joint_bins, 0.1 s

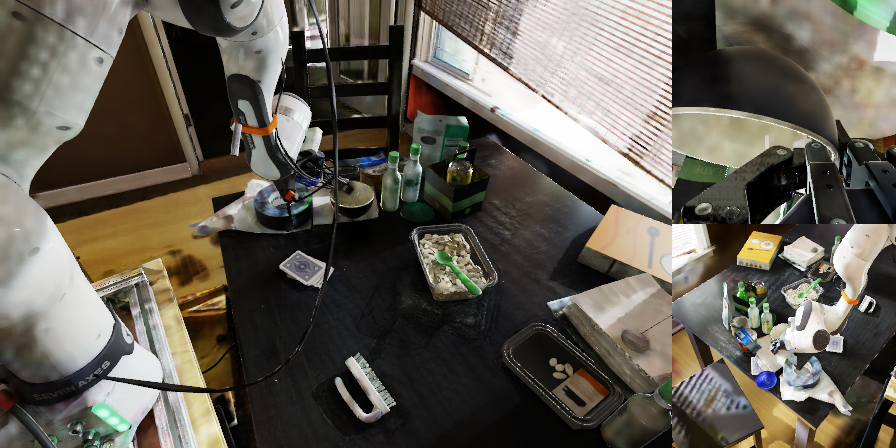R joints 19 46 15 -108 -103 137 127, 601 296 51, 67 -23 -70, 17 97 -16, 10. Camera 163 -396 631, 38 66 -65, 85 -52 -2

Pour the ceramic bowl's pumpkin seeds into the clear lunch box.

127 123 129 124 130 128 126 1
